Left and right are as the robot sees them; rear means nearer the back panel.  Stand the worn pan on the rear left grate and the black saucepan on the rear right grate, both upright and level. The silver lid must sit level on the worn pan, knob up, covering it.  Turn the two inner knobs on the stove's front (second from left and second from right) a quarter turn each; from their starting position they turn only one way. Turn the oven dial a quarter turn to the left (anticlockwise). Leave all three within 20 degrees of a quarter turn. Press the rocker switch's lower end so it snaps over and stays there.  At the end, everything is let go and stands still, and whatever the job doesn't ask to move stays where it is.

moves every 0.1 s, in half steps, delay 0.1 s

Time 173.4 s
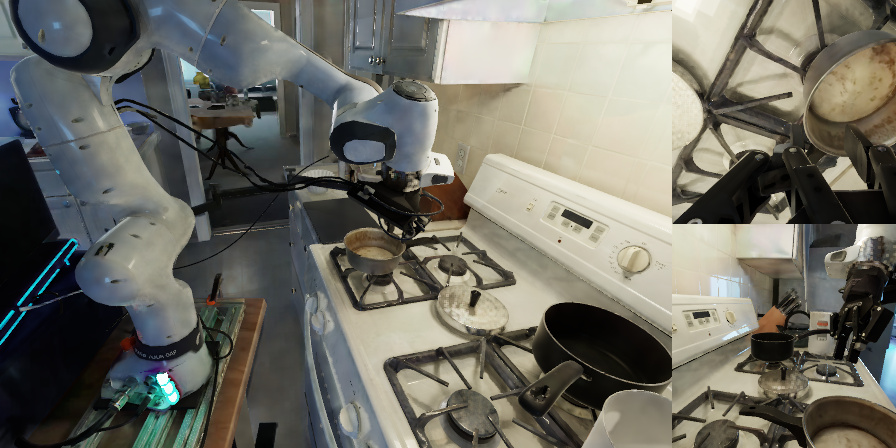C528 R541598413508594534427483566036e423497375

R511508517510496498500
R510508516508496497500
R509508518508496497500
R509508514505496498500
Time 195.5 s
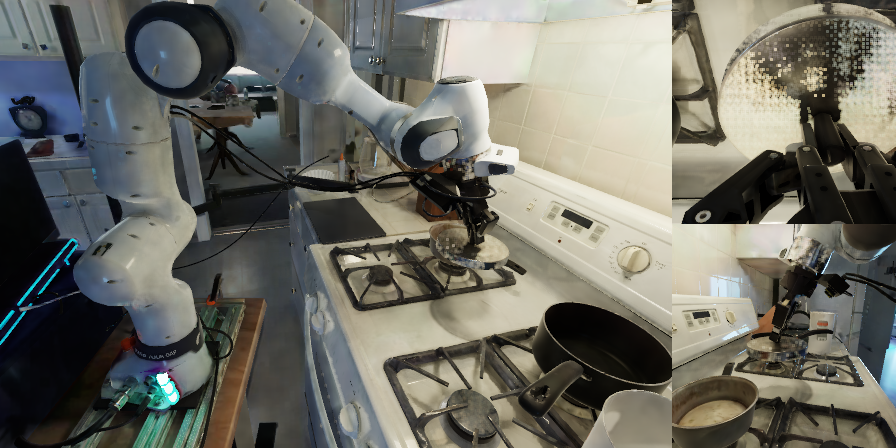C528 R584595409533594508473501596021e452504375

R542512589
R542510594
R539510585
R541510591
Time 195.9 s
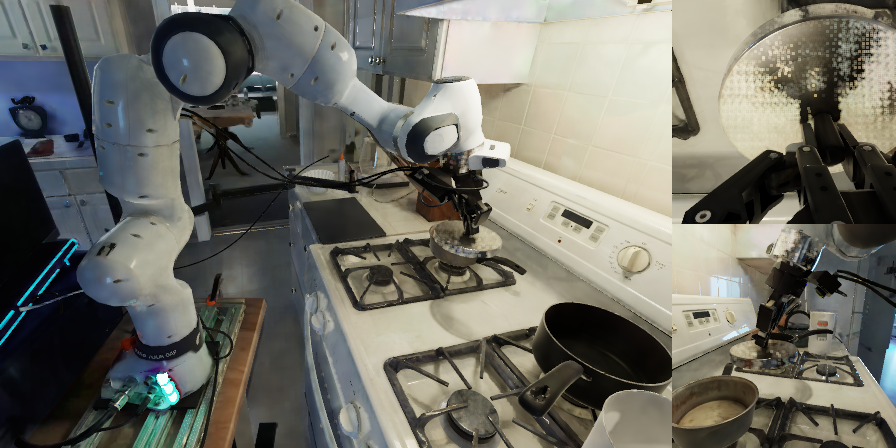C528 R586596421533594508473501596021e456506378

R541510595
R538510587
R539512590
R539512585
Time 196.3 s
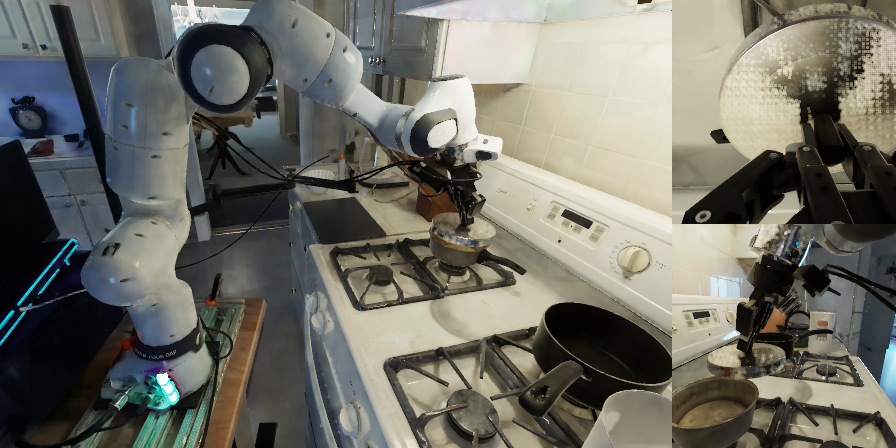C528 R588596433533594509473501596021e460508381

R538512578
R536512566
R534518556
R533524546
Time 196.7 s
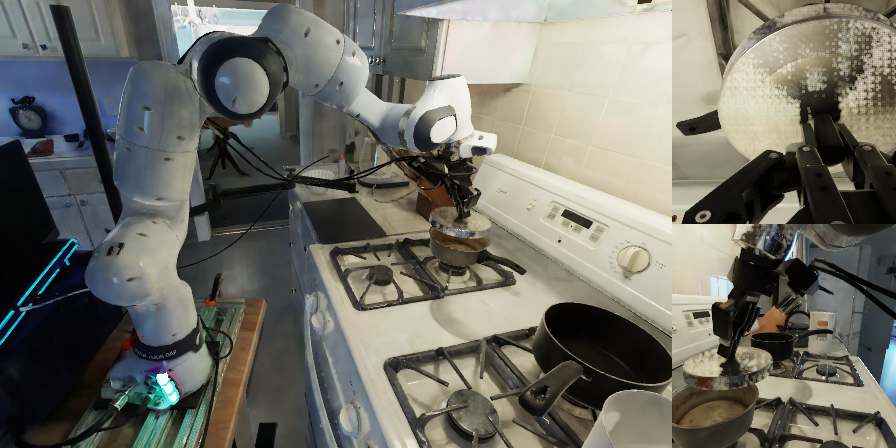C528 R590597442533594509473501596021e464511383

R529526540
R528524533
R524524524
R523524516
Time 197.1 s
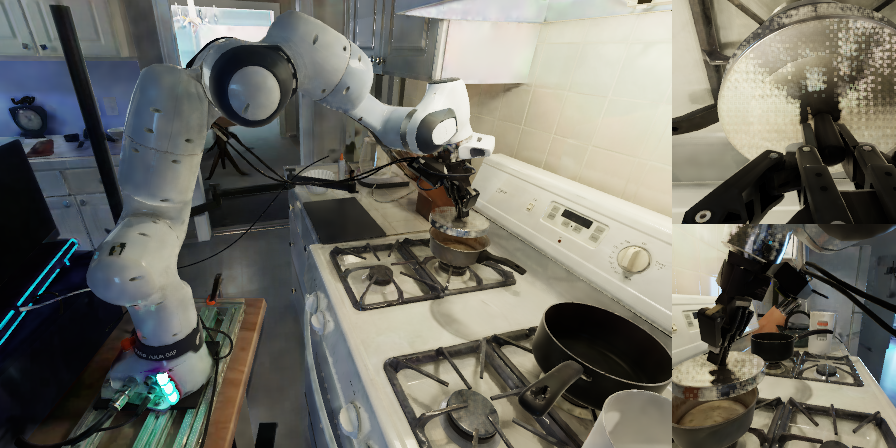C528 R591599445533594509473500596021e466513385

R521526511
R522528509
R522526509
R522522509
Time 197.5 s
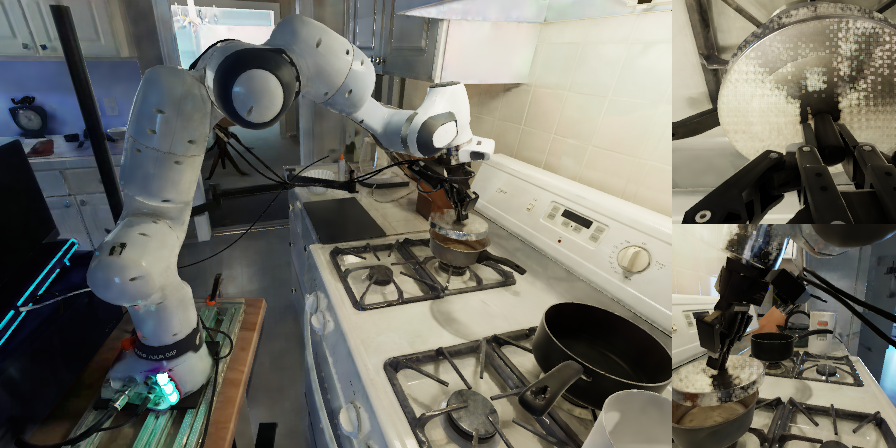C528 R590601445532595508473501596021e467513385

R521516511
R523512512
R523512512
R523512512
R520510513
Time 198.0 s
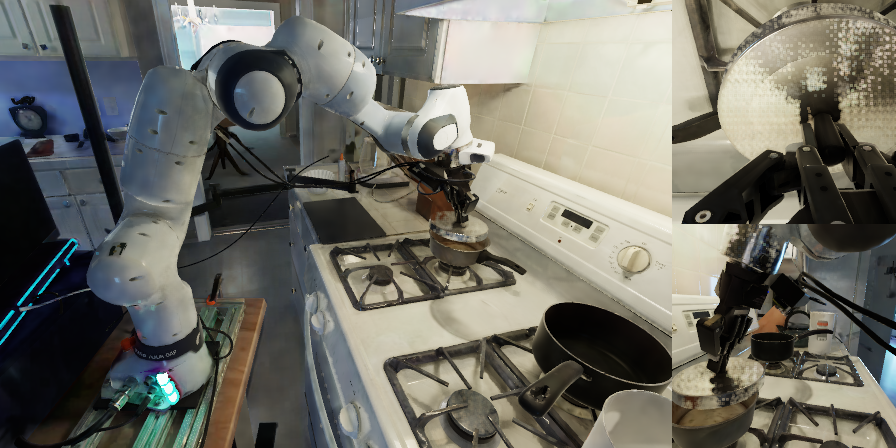C528 R591602445532594508473501596021e468514385

R517508511
R512504508
R504500505
hold
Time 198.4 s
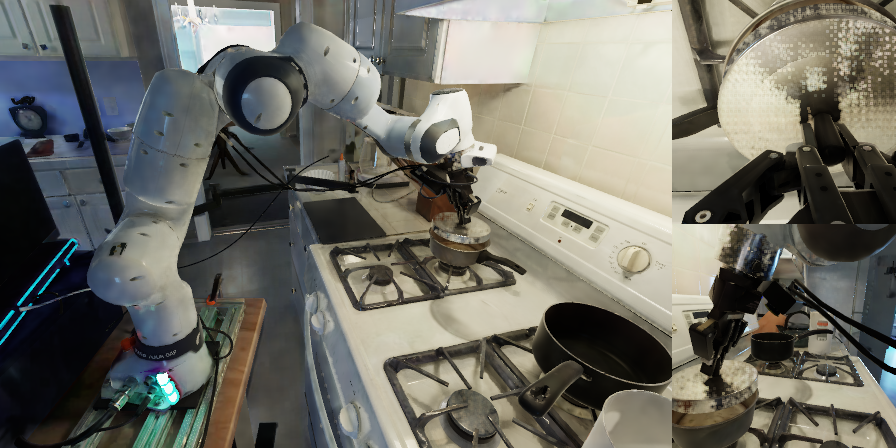C528 R593604447533594509473500596021e470515385

R498496499
R496496498
R497498496
R495500497
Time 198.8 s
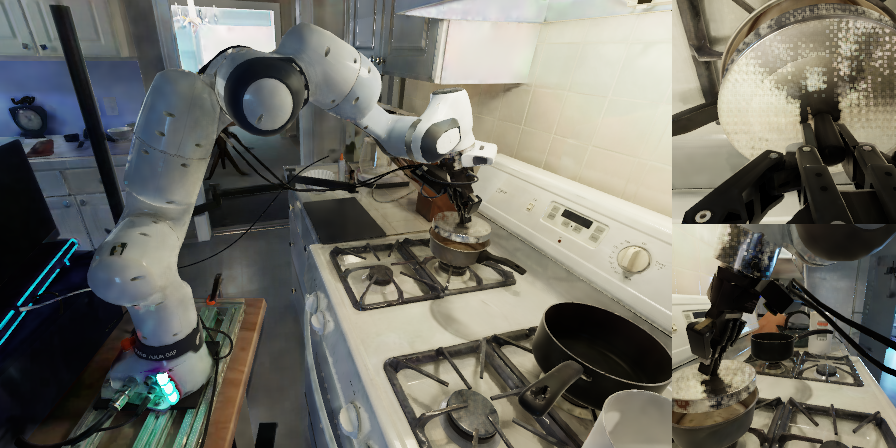C528 R593603447533594509473500596021e470515386

R495500497
R495500497
R495500497
R495500497
R495500497
R495500497
R495500497
R495500497
R495500497
R495500497
R496498498
R496498498
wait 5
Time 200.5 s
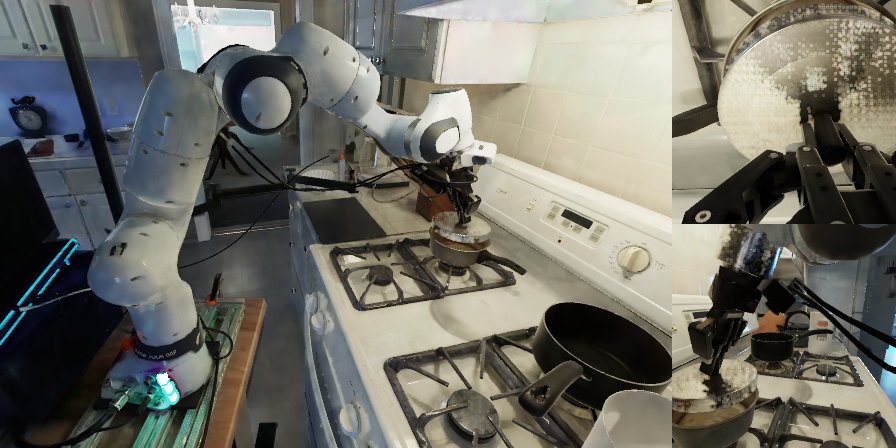C528 R593603446533594509473500596021e470515386

hold
R500506500
R500512500
R500518500
R502520501
R504522502
R507522504
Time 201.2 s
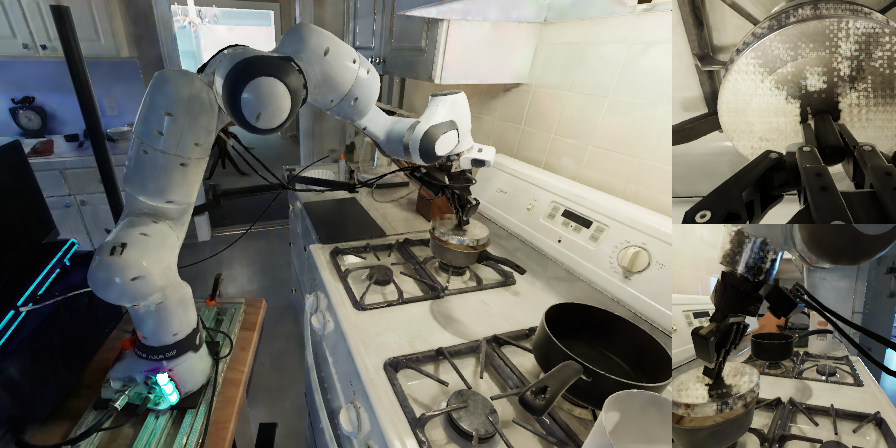C528 R592606446532595508474500596021e470515386

R509516505
R512512508
R513508509
R513506509
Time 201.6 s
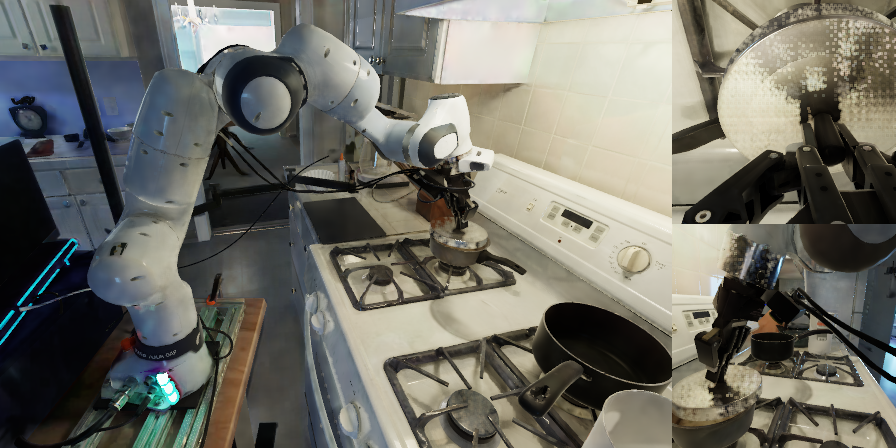C528 R591607445531595508474501596021e470515385

R513506509
R513506509
R512508508
R508508506
R507504504
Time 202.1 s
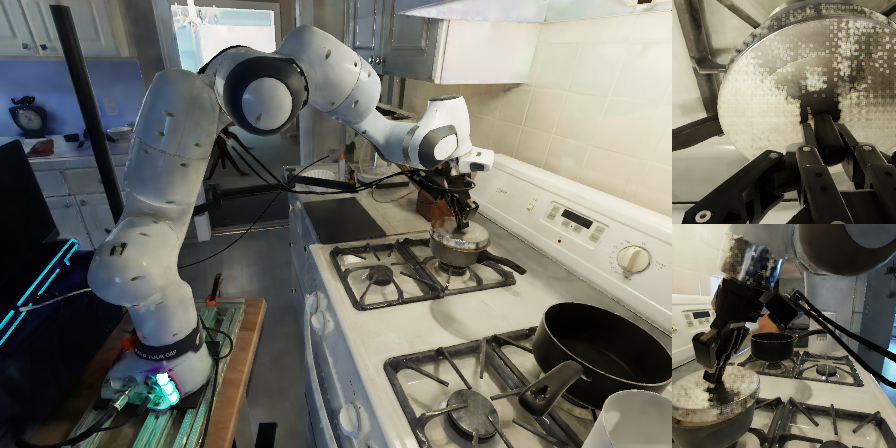C528 R592608446533594509473500596021e470516386

R505500503
R504498502
R504498502
R504498502
R504498502
R504498502
hold
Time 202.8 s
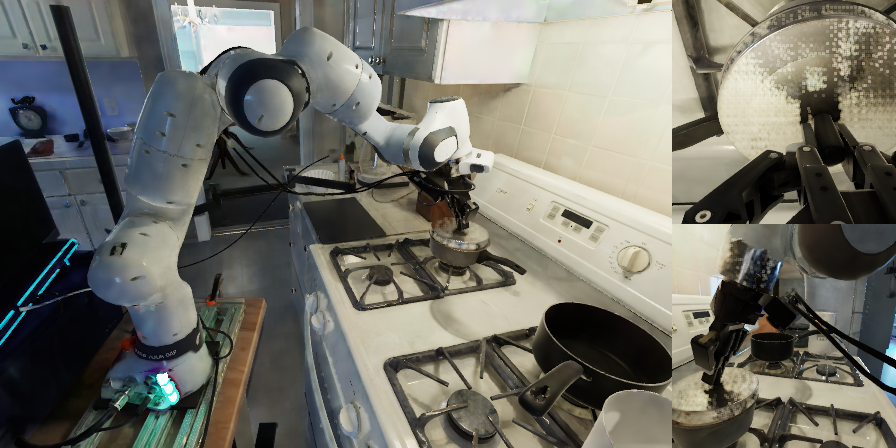C528 R593608446533594509473500596021e471516386

hold
hold
hold
hold
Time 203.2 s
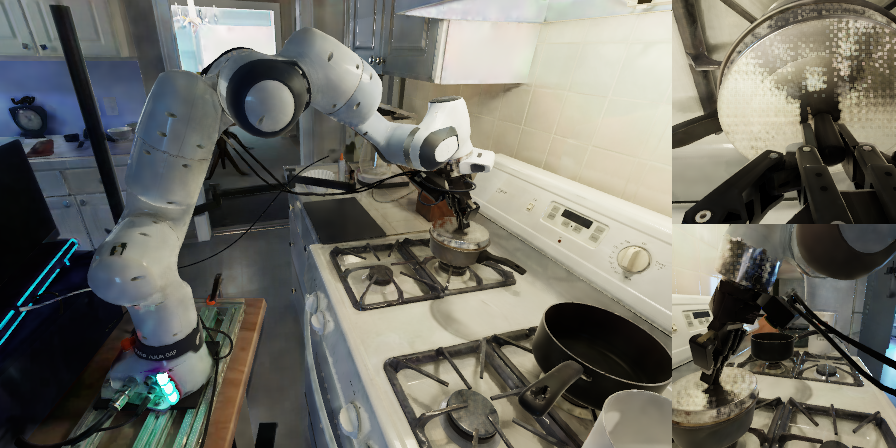C528 R593608447533594509473500596021e471516386

R498500499500500500524
R498500499500500500524
R498500499500500500523
R498500499500500500514
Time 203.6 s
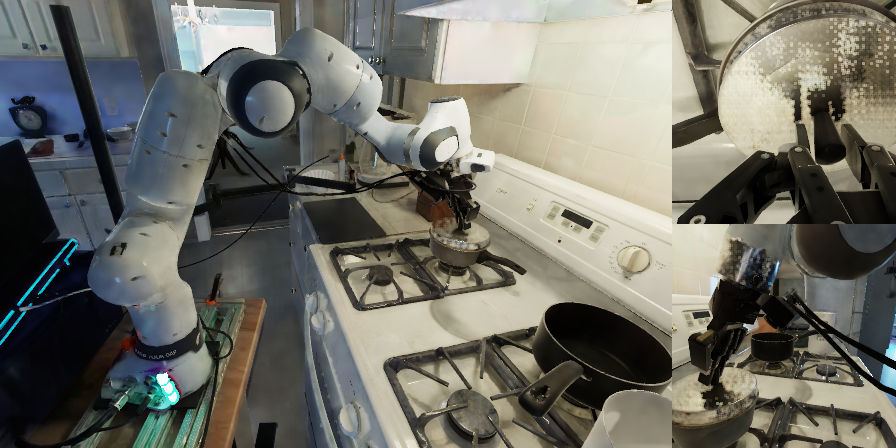C528 R593607447533594509473500596040e471516386

R496502498499500502505
hold
hold
hold
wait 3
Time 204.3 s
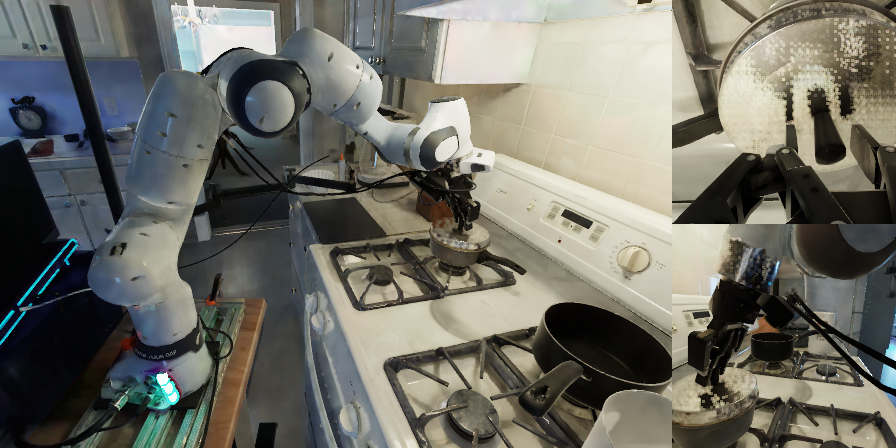C528 R593608446533594509473500596045e471516386

hold
R494470499
R490440497
R497414492503500490495
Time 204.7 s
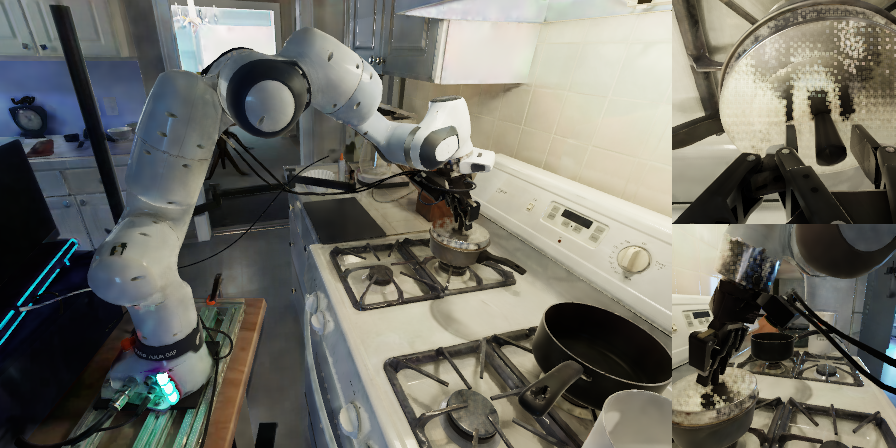C528 R593606446533594509474500596045e470515386

R505396487506498483495
R523414478510498471486
R541438469514498460489
R553466462515498454482
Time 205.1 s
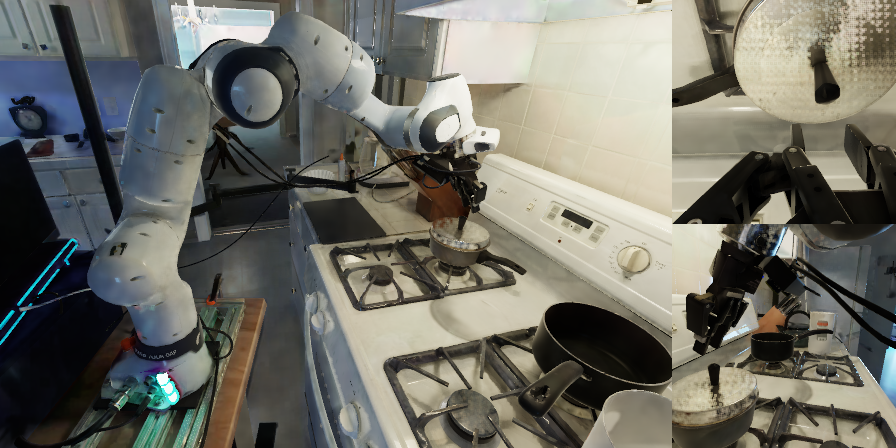C528 R598591445544589512474500597028e467513384

R556484457512498450490
R555486459512498450483
R555484463515498449490
R558486474516498452484
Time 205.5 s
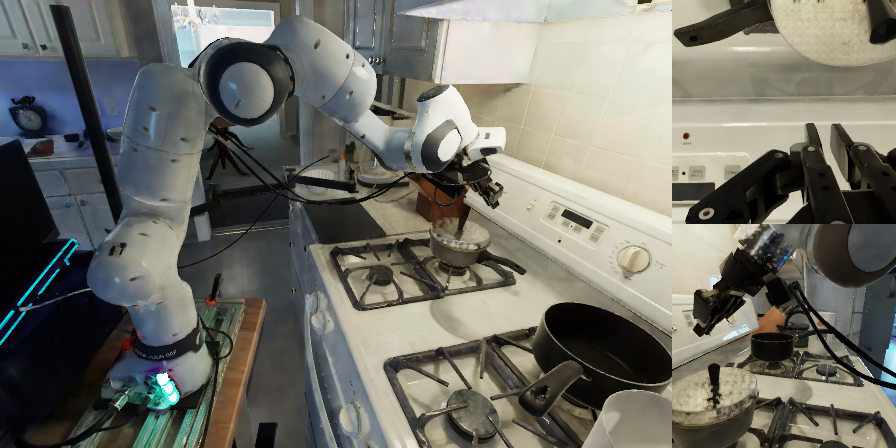C528 R611587438568571517474502597007e467513384

R558492483515498458491
R545498496513498471494
R538506509509496482500
R539506516505496489500
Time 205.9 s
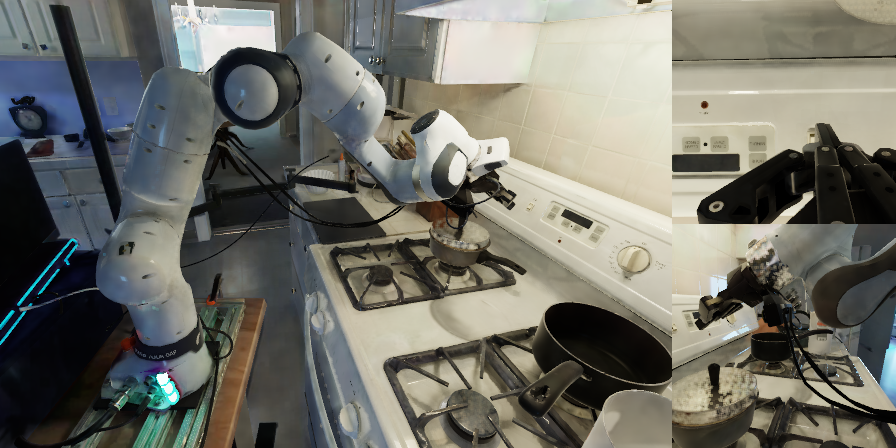C528 R617588435577561520474501597000e470516385

R541504517505498491500
R539504516504498493500
R534504513504498493500
R530504511503498495500
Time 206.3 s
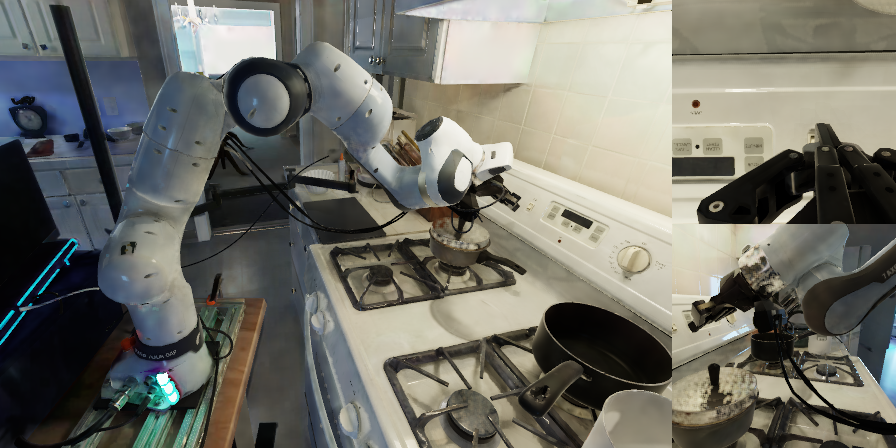C528 R621589437578559520474501597000e474519387

R529502510505498496500
R525500508505498496500
R523502507
R524502506
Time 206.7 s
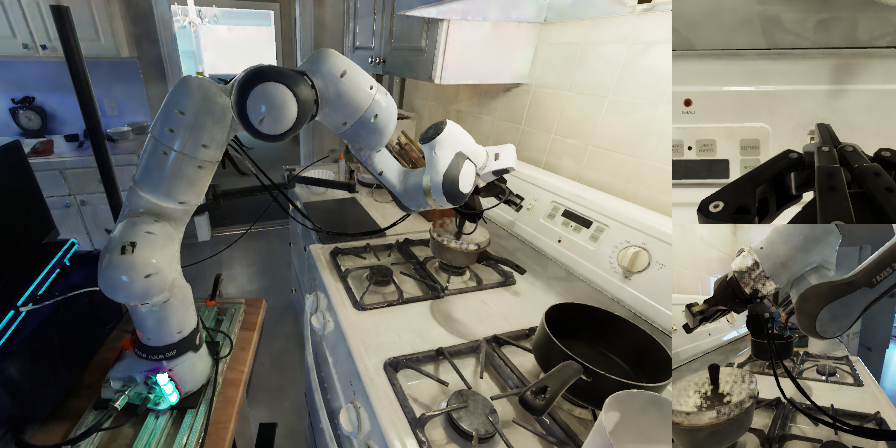C528 R623590438578559521474501596000e476521387

R521502504
R517500502
R512498502
R509498500
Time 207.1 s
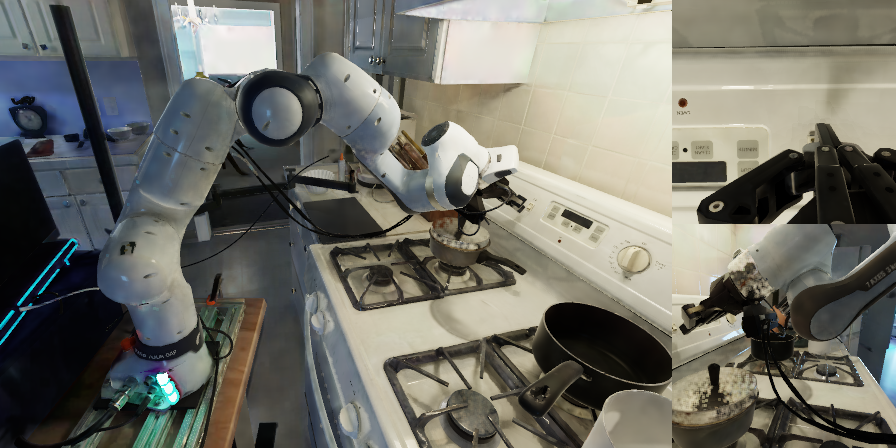C528 R625591438578558521474501596000e477522388

R507498499
R507498499
R507498499
R504498500
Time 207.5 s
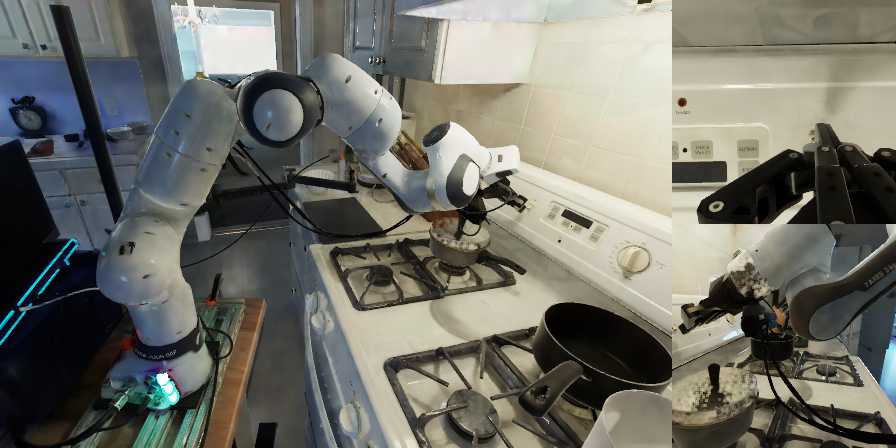C528 R625591438578558521474500597000e478523387

hold
hold
hold
hold
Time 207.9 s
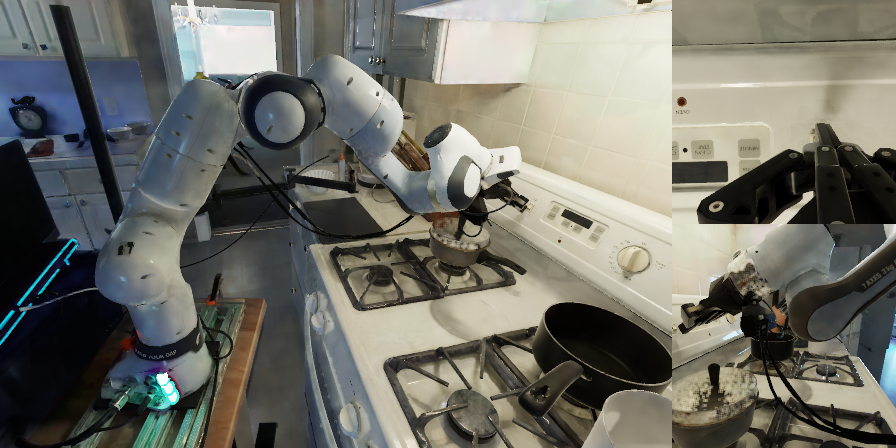C528 R626590438579557522473499596000e478523387

hold
hold
R501502498
R504502497
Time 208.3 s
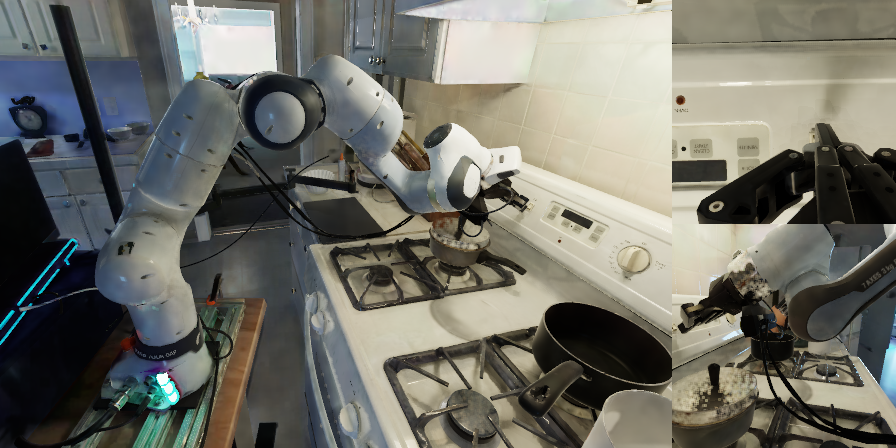C528 R626590438579557522473500596000e478523387

R504504497
R506504496
R507504499
R509502500
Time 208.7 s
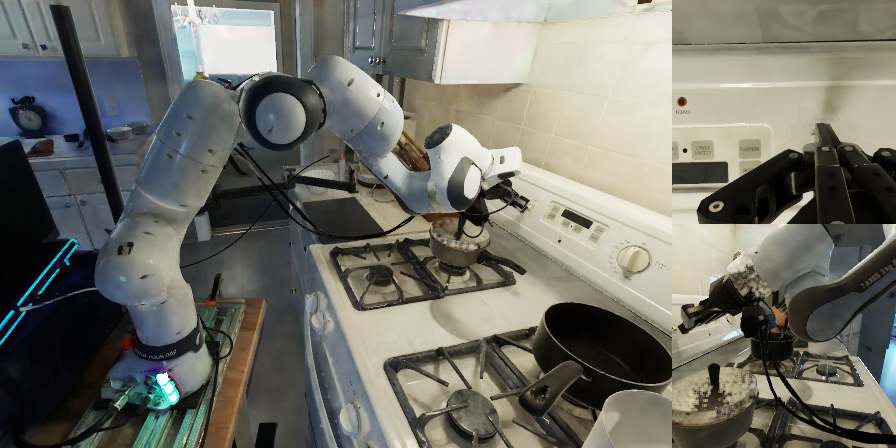C528 R626591438579557522473500596000e479523387

R508502502
R508502502
R508502502
R509502500
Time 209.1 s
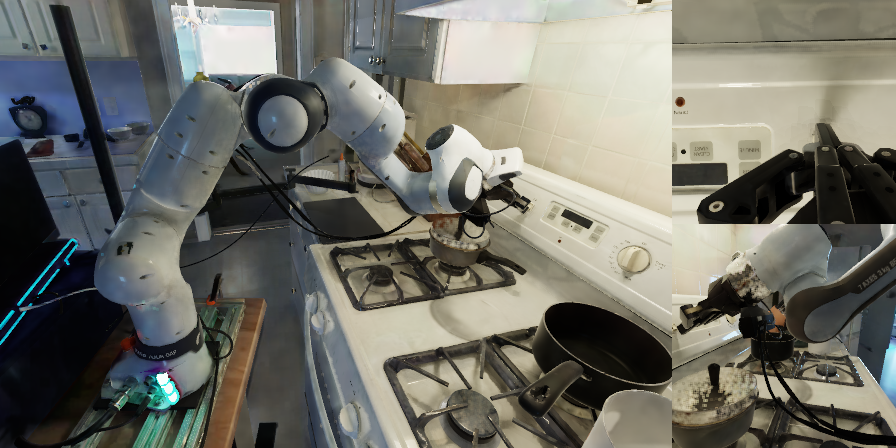C528 R627591438579557523473500596000e479524387

R509502500
R509504500
R509504500
R508504502
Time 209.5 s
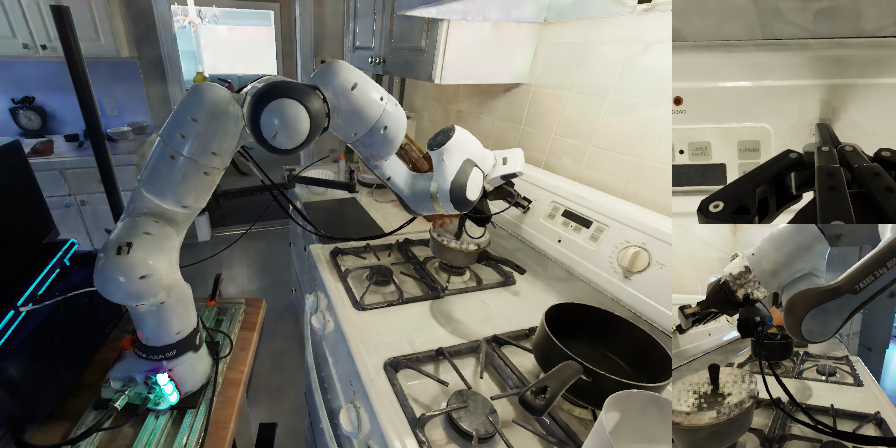C528 R628591439579557523473499596000e480525387

R508504502
R508504502
R509504500
R511506501
R511506501498502499500
